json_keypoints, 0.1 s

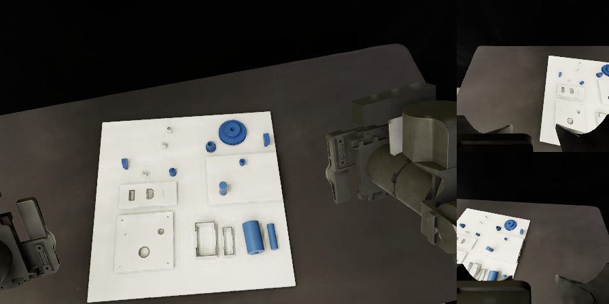R 330 -242 218, 74 4 -67, 6 -100 0, 74. L 336 252 210, 71 1 -70, -1 -100 -2, 74. Camera 146 -1 754, 44 -11 -89, -25 -97 -1
{"right": {"points": [242.1, -247.7, 299.0, 327.8, -195.5, 218.1, 333.1, -289.4, 217.8]}, "left": {"points": [250.9, 251.1, 294.2, 336.1, 205.1, 209.2, 336.7, 299.0, 210.9]}}

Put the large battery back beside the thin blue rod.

{"right": {"points": [244.6, -248.2, 298.1, 332.1, -198.8, 217.5, 334.3, -292.8, 217.0]}, "left": {"points": [250.7, 251.1, 294.2, 335.9, 205.1, 209.2, 336.4, 299.1, 210.7]}}
